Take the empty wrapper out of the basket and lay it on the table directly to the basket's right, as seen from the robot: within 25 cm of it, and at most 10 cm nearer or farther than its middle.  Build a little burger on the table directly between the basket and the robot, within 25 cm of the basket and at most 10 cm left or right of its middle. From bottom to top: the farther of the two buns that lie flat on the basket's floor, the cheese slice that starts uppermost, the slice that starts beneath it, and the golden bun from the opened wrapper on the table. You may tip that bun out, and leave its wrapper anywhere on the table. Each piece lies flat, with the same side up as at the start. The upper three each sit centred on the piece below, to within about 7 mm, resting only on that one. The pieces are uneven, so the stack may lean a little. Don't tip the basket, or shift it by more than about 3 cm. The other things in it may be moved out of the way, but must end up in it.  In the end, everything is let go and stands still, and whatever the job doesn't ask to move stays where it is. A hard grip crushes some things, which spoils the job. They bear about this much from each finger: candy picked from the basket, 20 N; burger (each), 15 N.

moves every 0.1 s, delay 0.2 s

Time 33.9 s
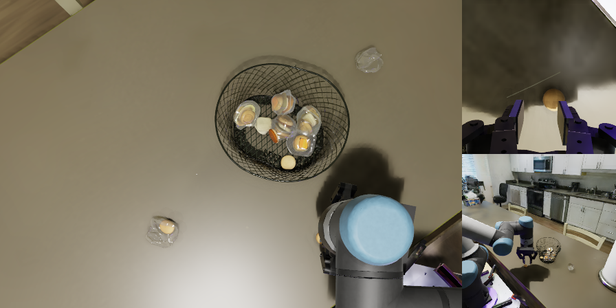C583 R536738252498600500479500402031

R481397521
R485418513
R490444507
R494467503
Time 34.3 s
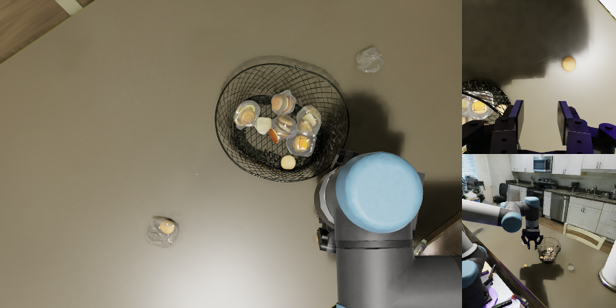C583 R531713260500600500478500402031

R497483501
R498492500
R499497500
hold
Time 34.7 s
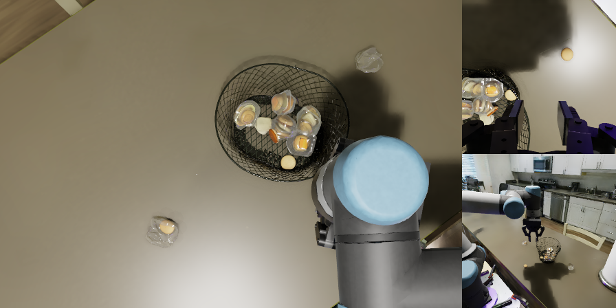C583 R530705260500600500478500402031

hold
hold
hold
R497505508
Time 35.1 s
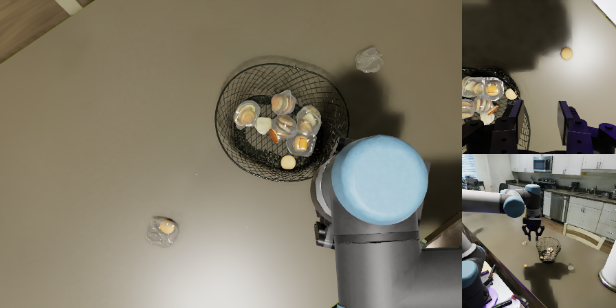C583 R530704260500600500478500403031

R489515528
R476532554
R462550578
R451567590
R459557573
R458561566
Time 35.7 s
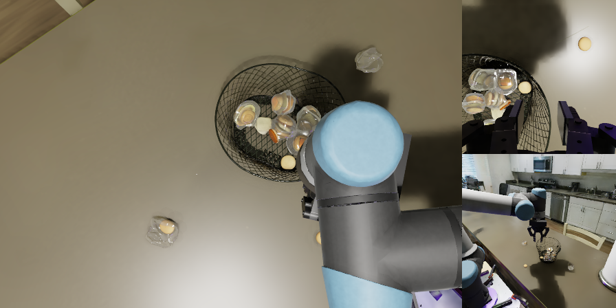C583 R524712274500600500478500403031

R466551550
R475537534
R484524521
R491513512
